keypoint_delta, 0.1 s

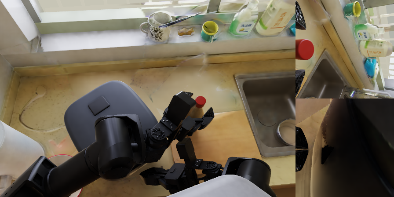R -18 760 116, -80 58 16, 51 53 68, 0. L 167 583 308, 64 37 67, 73 0 -69, 66. Camera 821, 0 88 48, 100 0 0

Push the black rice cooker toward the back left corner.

R500500500500500500500500500 L483481483503501498496500504
